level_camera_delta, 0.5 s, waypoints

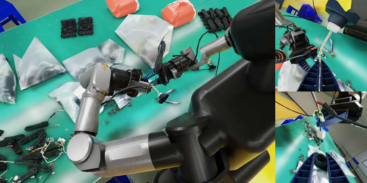R 45 759 491, -83 -4 -55, -35 -74 58, 26. L 49 705 434, 73 64 24, -22 54 -81, 2. Camera 963, 0 87 50, 100 0 0

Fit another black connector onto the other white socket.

R489487478500498501474 L500500500500500500498
